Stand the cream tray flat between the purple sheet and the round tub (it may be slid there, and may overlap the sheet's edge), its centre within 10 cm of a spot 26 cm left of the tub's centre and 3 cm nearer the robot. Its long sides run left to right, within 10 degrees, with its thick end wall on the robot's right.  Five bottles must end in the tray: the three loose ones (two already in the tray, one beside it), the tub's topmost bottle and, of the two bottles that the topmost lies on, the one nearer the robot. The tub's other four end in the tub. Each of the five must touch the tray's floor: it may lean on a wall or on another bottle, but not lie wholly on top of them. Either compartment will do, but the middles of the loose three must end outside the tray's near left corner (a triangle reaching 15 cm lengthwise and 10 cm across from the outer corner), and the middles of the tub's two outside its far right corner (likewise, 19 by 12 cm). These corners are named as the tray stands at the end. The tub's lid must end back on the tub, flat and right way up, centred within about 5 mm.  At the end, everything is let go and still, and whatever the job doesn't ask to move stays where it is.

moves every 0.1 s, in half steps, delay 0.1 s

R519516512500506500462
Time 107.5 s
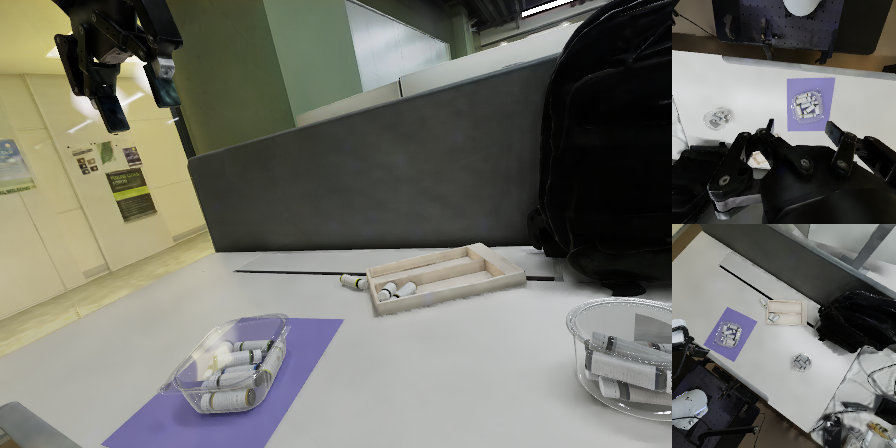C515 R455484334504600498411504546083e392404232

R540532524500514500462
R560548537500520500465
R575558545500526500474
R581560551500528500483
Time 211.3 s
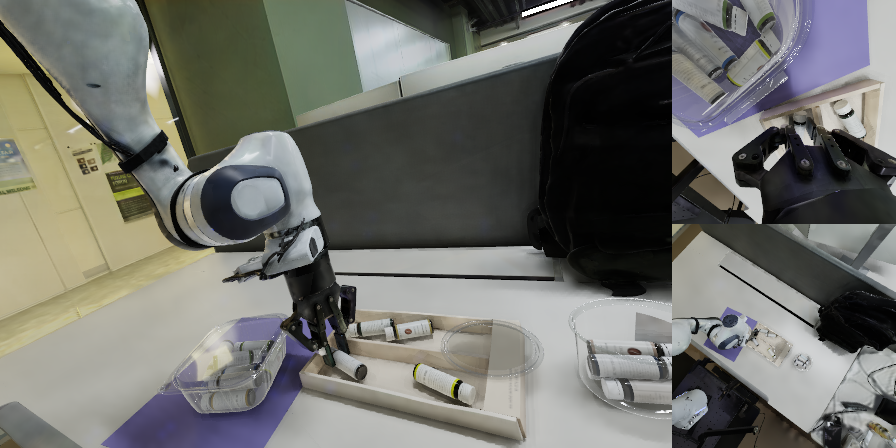C515 R484578358507599493577499564023e428424311

R498498496
R498498496
R498498496
R498498496
R498498496
R498498496
R498498496
R498498498
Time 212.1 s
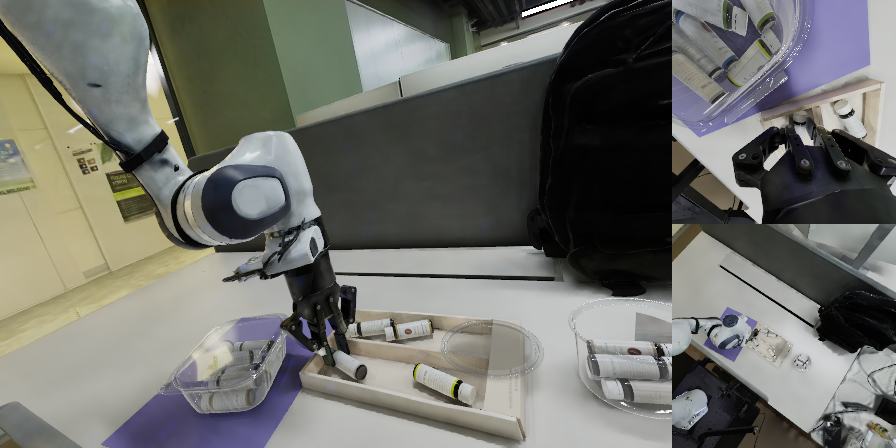C515 R484578358507599492577500564023e428424311

R498498498
R498498498
R498498498
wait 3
R498498498500500500514
R498498498500500500513
R498498498500500500513
R500496500500500500508
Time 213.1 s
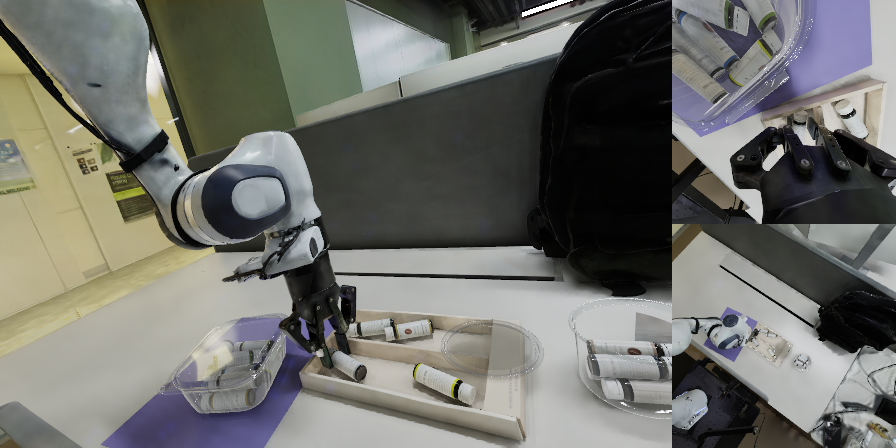C515 R483578358506599492577501564032e428424311

hold
R500496502
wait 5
R502474500500498500500
R502448498500496500500
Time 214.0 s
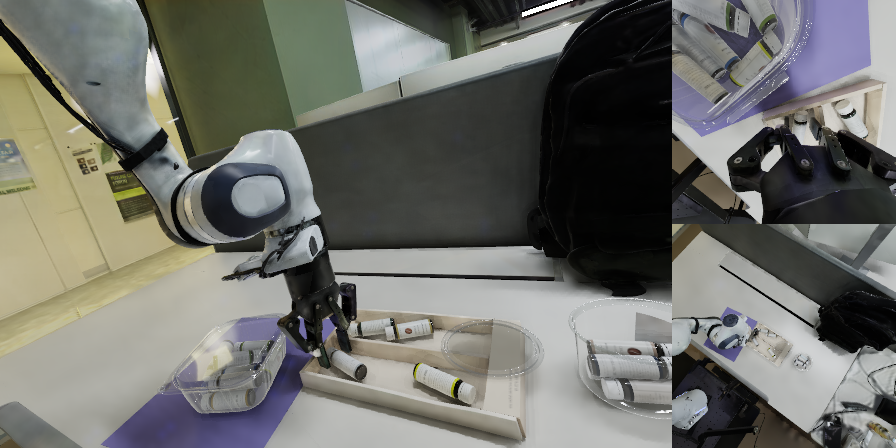C515 R483578358506599492577501564036e427423310

R531420485500488502500
R558404471500480504500
R578412457498476504500
R586430448498478504500
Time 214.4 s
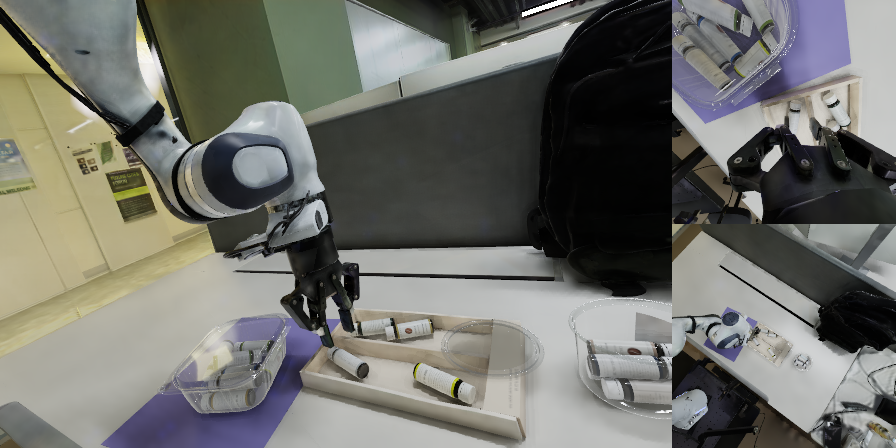C515 R488568358505600494574501567036e427419306

R588448448496480504500
R563472462496484502500
R563478468496482500500
R570480471496482500500
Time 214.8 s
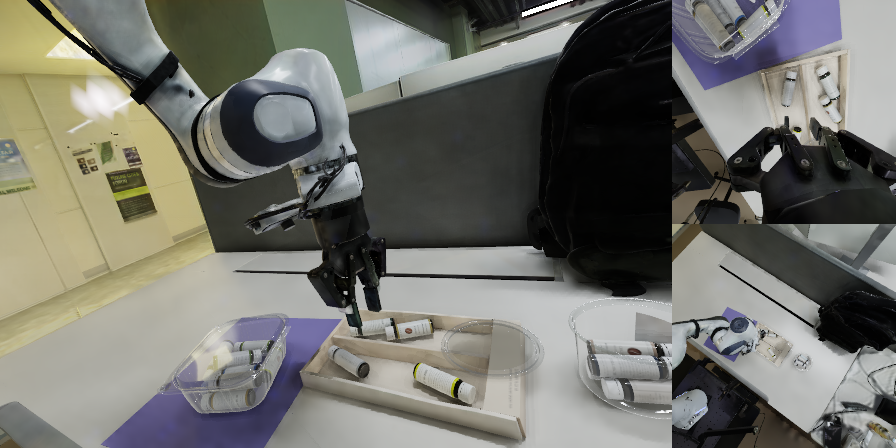C515 R499559351503600495569502572036e431415298

R583474468494480501500
R570480473494484501500
R578484471494484501493
R582490470496482502493
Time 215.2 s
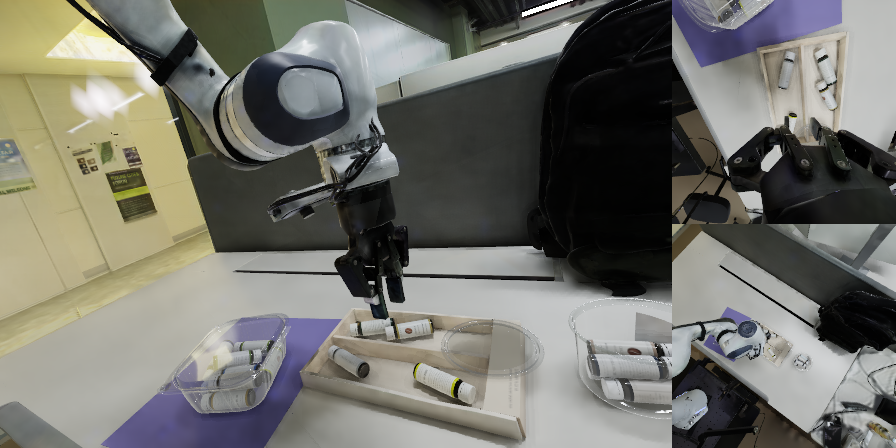C515 R508555347502600495564502577036e434414296

R593494465496480502494
R578502473496484500500
R582510472494484501500
R584520476494484503500
